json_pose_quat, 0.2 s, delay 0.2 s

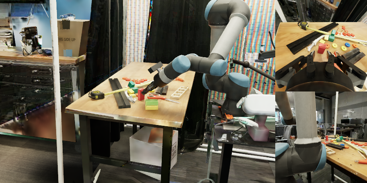R 484 261 68, 66 -37 -65, -36 -92 16, 45. Camera 189 1500 497, 26 -91 -32, -96 -27 1
{"arm": {"position": [0.484, 0.261, 0.068], "rotation": [0.149, 0.898, -0.135, 0.391], "gripper": 0.045}}

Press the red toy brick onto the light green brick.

{"arm": {"position": [0.483, 0.261, 0.056], "rotation": [0.127, 0.844, -0.226, 0.469], "gripper": 0.046}}
